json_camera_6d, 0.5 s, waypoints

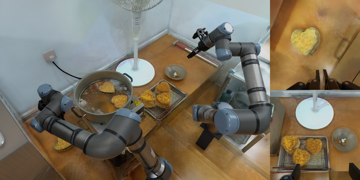R 386 -243 1282, -32 26 91, 72 -56 42, 87. L -475 195 1236, 1 63 77, 30 -74 60, 10. Camera 1390, 0 -63 -78
{"right": {"position": [0.386, -0.243, 1.282], "rotation": [-0.616, -0.787, 0.011, 0.719, -0.557, 0.416], "gripper": 0.087}, "left": {"position": [-0.475, 0.195, 1.236], "rotation": [-0.954, -0.227, 0.195, 0.299, -0.739, 0.604], "gripper": 0.010}}

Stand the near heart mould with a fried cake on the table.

{"right": {"position": [0.386, -0.243, 1.282], "rotation": [-0.616, -0.787, 0.011, 0.719, -0.557, 0.416], "gripper": 0.087}, "left": {"position": [-0.475, 0.135, 1.162], "rotation": [-0.997, -0.053, 0.051, 0.073, -0.774, 0.630], "gripper": 0.011}}
